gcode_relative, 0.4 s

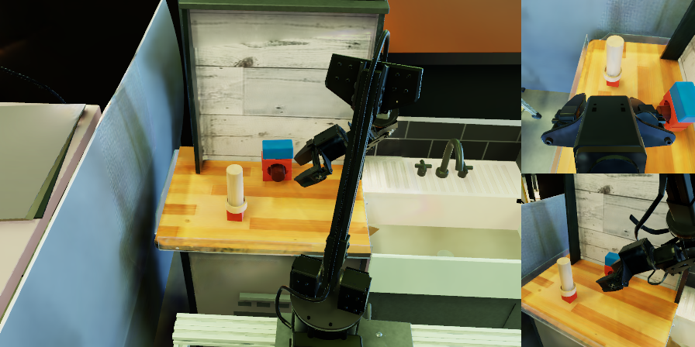R 289 37 130, -8 81 -58, 99 11 2, 51. Camera -416 59 723, 76 5 -65, 7 -100 0

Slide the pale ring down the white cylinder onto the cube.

G91 G1 X1.2 Y-3.9 Z1.4 A0.0 B0.0 C0.0 S53.2
